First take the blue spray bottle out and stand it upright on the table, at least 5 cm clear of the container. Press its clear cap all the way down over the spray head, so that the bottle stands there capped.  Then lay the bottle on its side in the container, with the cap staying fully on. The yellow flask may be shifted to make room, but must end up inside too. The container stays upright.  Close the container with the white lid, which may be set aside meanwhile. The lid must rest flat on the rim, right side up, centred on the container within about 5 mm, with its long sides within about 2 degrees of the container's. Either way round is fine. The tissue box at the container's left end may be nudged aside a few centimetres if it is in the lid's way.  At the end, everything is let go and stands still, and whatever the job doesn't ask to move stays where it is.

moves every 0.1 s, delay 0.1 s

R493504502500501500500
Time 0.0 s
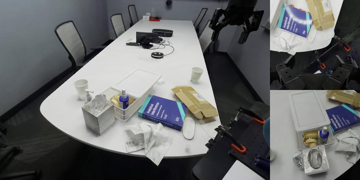C535 R581537376499600498600501497085

R487508503500502500500
R472518506500505500500
R462524507500506500500
R448534510500509500491
R441538511500509499491
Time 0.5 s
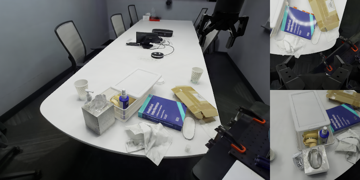C535 R570542379499600499600501490084

R436542513499511499488
R436541513499510499500
R436541513500511500492
R436541512500510500495
R436541512500511500491
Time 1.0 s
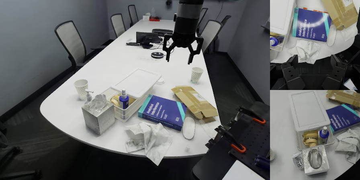C535 R541560385499600499597500474070

R437541513500510500495
R436540513500511499491
R437540513500510499500
R436540513500511499492
R437541513500510500500
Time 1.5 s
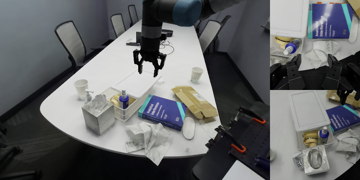C535 R512578391500600500591500459058

R443537512500509500493
R450533510500508500500
R465524506500506499500
R475518504500505499500
R489510501
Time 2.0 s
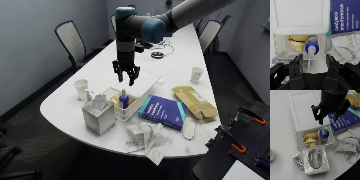C535 R490591396500600500585501447051

R496506499
R501503498
R501502498
R501502498
R501502498
R501502498
R500502499
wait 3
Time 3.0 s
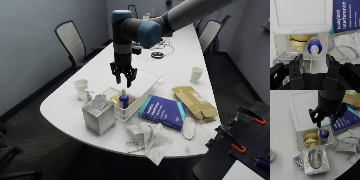C535 R488593397500600500584500446051

hold
R500508500
R501516500500502500500
R501532500
R501542500
R500539501
R500529501
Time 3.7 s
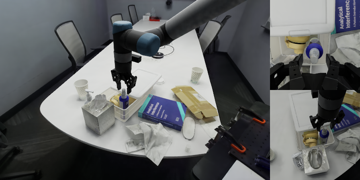C535 R488604396500600500583500444051

R500514500
R501507500
hold
hold
R501500500500501500460
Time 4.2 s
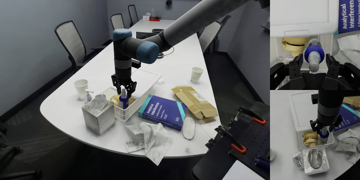C535 R488610396500600500583500444051

R501500501500501500460
R500500501500500500460
R500499501500500500466
R500499501500500500475
R500500501500500500475
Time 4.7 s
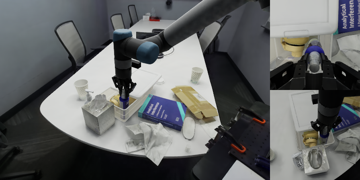C535 R488610396500600500583500444025

R500500501500500500475
hold
R500491500
R500483500
R500464500
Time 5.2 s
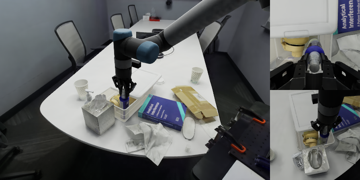C535 R488608396501600500583500444025

R499451501
R499432502
R499424502
R509425512
R520432523
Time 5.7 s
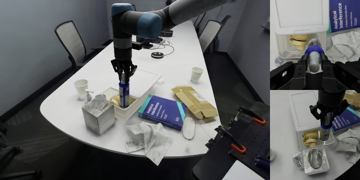C535 R489585397501600500583499444025

R537457541
R547477550
R554494557
R554496556
R554497557
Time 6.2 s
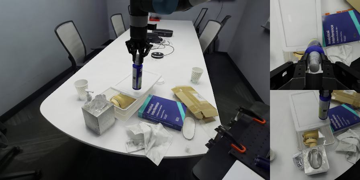C535 R509571419501600500583499444025

R554497556
R554497556
R554497556
R554498557
R554499557
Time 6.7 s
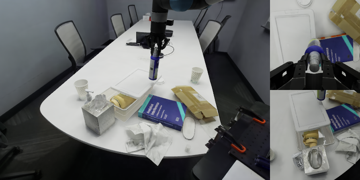C535 R534571444500600500583500444025

R553499557
R553499556
R554499556
R554500556
R552513554
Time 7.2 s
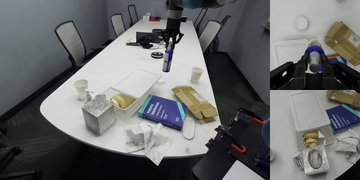C535 R555571467500600500583500444025

R548525551
R533549535
R519563522
R505571507
R502567503
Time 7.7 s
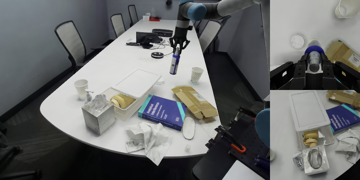C535 R571592484500600500583500444025

R500553500
R500542500
R500526499
R500518499
R500508499
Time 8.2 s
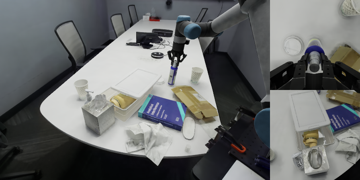C535 R571608484500600500583500444025

R500504500
hold
hold
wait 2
R500501500500500500525
R500501500500500500525
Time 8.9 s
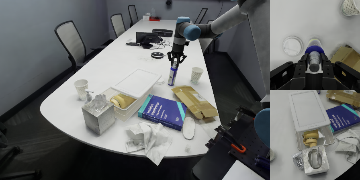C535 R571610484500600500583500444025

R500500500500500500525
R500500500500500500517
R495500494500500501500
R489499488500499502500
R476498474501499503500
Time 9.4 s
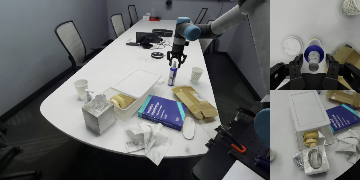C535 R570610482499600500583501444050

R466496466502498504500
R454494454503498506495
R449493449504497507495
R445492444504498507492
R445493444504498507500
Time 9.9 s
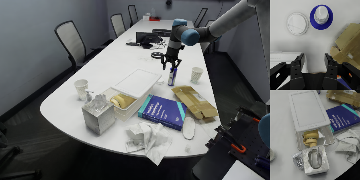C535 R554610465492600503584509447045

R450493449503498506495
R455493455503497506500
R468494468502498504500
R476495477502499503500
R488496489
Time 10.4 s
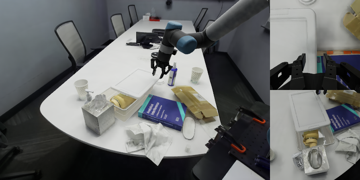C535 R535608444483598507584518450039

R493496495
R498496499
R498496500
R498496500
R498497500
R498497500
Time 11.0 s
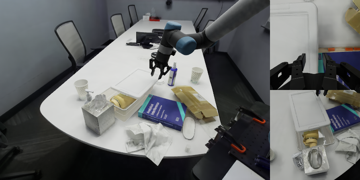C535 R533608443482598507584519450039

R499498500
hold
hold
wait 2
R495504494
R491508488
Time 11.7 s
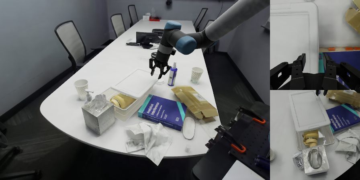C535 R533607443482598507584519450039

R485519481
R483528479
R487530485
R493526493
R499516499
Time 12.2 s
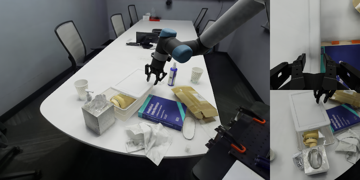C535 R527615437482598508584520450039

R500509499
R501503499
R501503499
R500502500499500500460
R500502500499500500460
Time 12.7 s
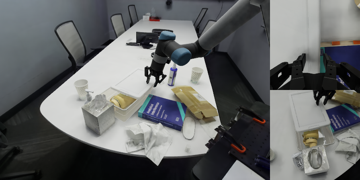C535 R527618436482598508584519450039

R500501500500500500462
R501502499500500500474
R502502499500500500474
R502502499499500500474
R502502499
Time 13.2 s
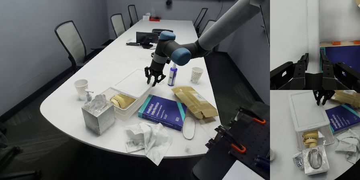C535 R526618437482598508584520450026

R501502499
R502502499
R502502499
R502493498
R502485498
R500477514500501499490
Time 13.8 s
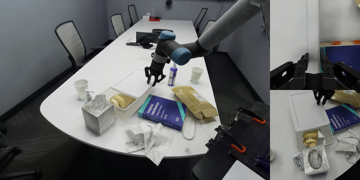C535 R526616437482598507584519450026

R497476530
R495482556502503499490
R495492570502505499490
R502500581502505498490
R509501581501504499490
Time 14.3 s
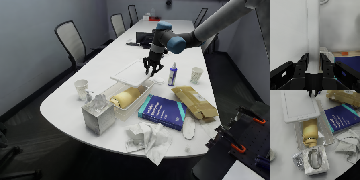C535 R524609460484598510582519446026

R522501578
R529501576
R535504574
R535507574
R529529560
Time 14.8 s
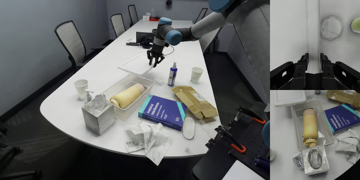C535 R535611494485598511582519445026

R523549547
R513567523
R507568511
R503557501
R502545502
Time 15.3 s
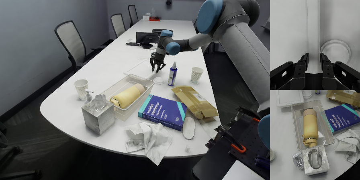C535 R541637505485598510582519445026

R502527502
R502518502
R500500500
R500500500
R502492494
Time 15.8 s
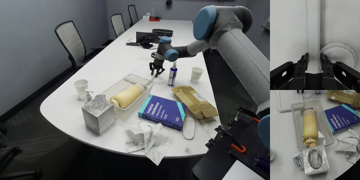C535 R540640506484598512581520446026

R503493494
R502492498
R501495500
R501497501
R501497501
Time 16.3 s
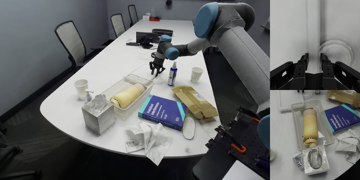C535 R540639504485598510582519445026

R501497501
R495495505
R489494509
R481497514
R478502515
R481509512
R487514508
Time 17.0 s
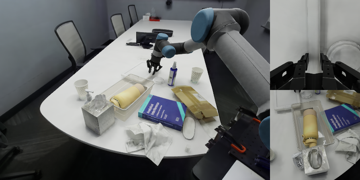C535 R534637509484598511581519445026

R495515502
R498512501
R499507499
R499505499
R499503499
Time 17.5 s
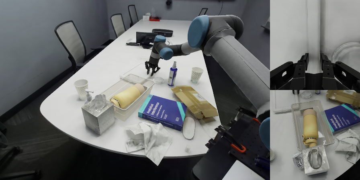C535 R532641511484598511581519445026

R499503499
R499503499
R500503499
R500502500
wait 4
R500502500
R500504500
R500506500
R500506500
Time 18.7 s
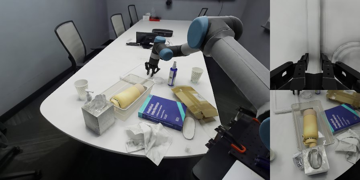C535 R532643510485598510581519445026

R500503501
hold
hold
hold
hold
R500499500501500500514
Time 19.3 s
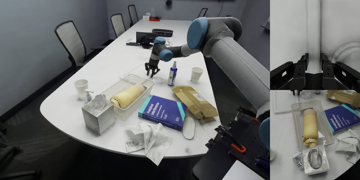C535 R532644511485598510581519445026

R500499500500500500512
R500499500500500500512
R499498501500500500506
R501492499
R502483498
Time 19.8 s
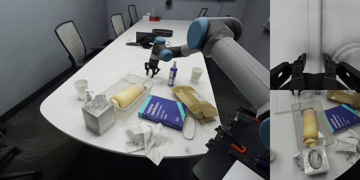C535 R532644511485598511581519445038

R505467486
R506457476
R508448458
R507445451
R508447440500497500500
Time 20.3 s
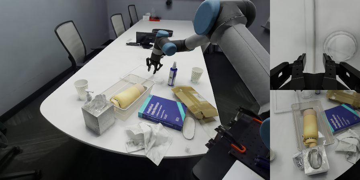C535 R534629500485598510582519445038

R508451437499494499500
R509463430497488498500
R509470426496485497500
R510483423494479497500
R511490421493477496500
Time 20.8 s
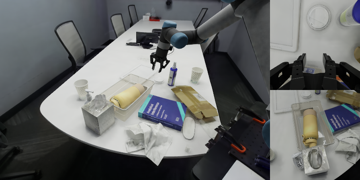C535 R539611466487599503591513460038

R512496421492474496500
R513496420493474496500
R513496420493474496500
R513497420493474496500
R512498421492475495500
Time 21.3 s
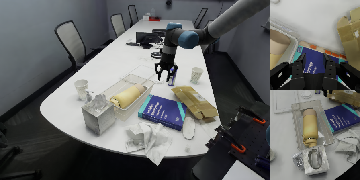C535 R545610431495599487600505498038

R512499421493475496500
R513501420493477496500
R513504420494478497500
R513508421495481497500
R512510422496483497500
